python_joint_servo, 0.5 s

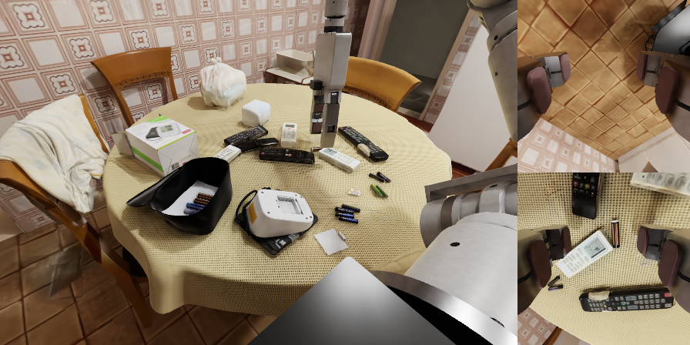R joints 40 54 105 34 -31 104 -78, 451 -593 60, -14 10 -98, 80 -57 -18, 101. L joints -149 -74 112 -107 -69 149 -22, 439 433 -68, -8 -3 -100, -67 -74 7, 102. Torso joints 24. Base. Head -38 39. Camera 44 -36 451, 62 -48 -63, -61 -79 0
right.servo_j([0.690, 0.950, 1.827, 0.597, -0.544, 1.809, -1.360])
right.gripper.move(0.101)
left.servo_j([-2.592, -1.292, 1.962, -1.863, -1.206, 2.596, -0.381])
left.gripper.move(0.102)
torso.move(0.024)
base.move(0.000, 0.000, 0.000)
head.move(-0.657, 0.676)

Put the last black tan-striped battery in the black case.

right.servo_j([0.739, 0.965, 1.823, 0.665, -0.558, 1.739, -1.315])
head.move(-0.655, 0.676)
